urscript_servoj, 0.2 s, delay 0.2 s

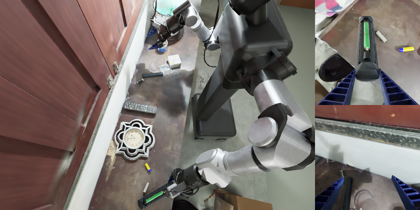R joints -11 -7 -6 -139 -14 86 -92, 446 -212 215, 83 14 -54, 15 -99 -2, 103. L joints 45 122 -12 -103 -17 14 -65, 310 612 111, 51 31 -80, 48 -88 -3, 48. Camera 381 541 964, 1 -39 -92, -100 -1 0
servoj([-0.1972, -0.1146, -0.1132, -2.4308, -0.2444, 1.5009, -1.6025]) # right
rq_move(0) # right
servoj([0.7872, 2.1273, -0.2031, -1.7890, -0.3037, 0.2402, -1.1382]) # left
rq_move(135) # left

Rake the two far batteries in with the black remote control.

servoj([0.3466, 2.0847, -0.4496, -1.5826, -0.5322, -0.3074, -1.1327]) # left
rq_move(164) # left
